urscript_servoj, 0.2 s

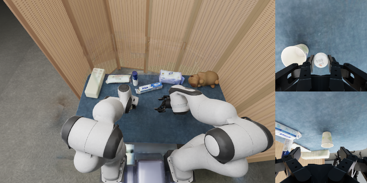R joints 32 -20 -22 -165 85 149 4, 380 -95 188, 31 68 -67, -91 42 0, 85. L joints 9 -14 -28 -161 -12 150 48, 361 142 137, 3 0 -100, -98 20 -3, 29. Camera -128 38 1174, 54 2 -84, 0 -100 -2
servoj([0.5628, -0.3404, -0.3847, -2.8726, 1.4832, 2.6013, 0.0679]) # right
rq_move(0) # right
servoj([0.1559, -0.2398, -0.4969, -2.8093, -0.2016, 2.6153, 0.8322]) # left
rq_move(168) # left

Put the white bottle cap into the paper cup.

servoj([0.2150, -0.0702, -0.4926, -2.6609, -0.0620, 2.5940, 0.8757]) # left
rq_move(199) # left
